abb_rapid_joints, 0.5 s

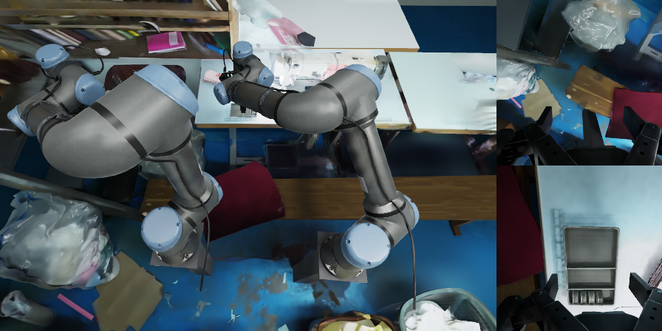R joints -48 -138 -72 -61 90 -54, 655 111 49, 0 0 -100, 100 9 0, 88. L joints -35 -93 -113 -64 90 24, 378 605 211, 0 0 -100, 50 -86 0, 88. Camera -165 38 1011, 46 2 -89, 8 -100 1
T_ROB_R: MoveAbsJ [-48.4,-137.9,-71.6,-60.6,90.2,-54.2], vmax, fine, tool0;
T_ROB_R: g_MoveTo 87.6;
T_ROB_L: MoveAbsJ [-34.7,-93.0,-112.7,-64.0,90.2,24.4], vmax, fine, tool0;
T_ROB_L: g_MoveTo 87.6;

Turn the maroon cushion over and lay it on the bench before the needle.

T_ROB_R: MoveAbsJ [-40.4,-129.5,-86.0,-53.4,89.5,-40.8], vmax, fine, tool0;
